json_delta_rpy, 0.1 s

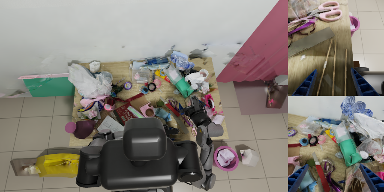R 347 -321 270, 80 19 -56, 27 -96 5, 101. L 177 -238 39, 3 -70 -72, -100 -4 0, 64. Camera -19 -33 1363, 36 -1 -93, -5 -100 -1

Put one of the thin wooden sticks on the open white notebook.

{"left": {"position": {"x": 0.0, "y": -2.7, "z": -6.6}, "grip": 0.62}}
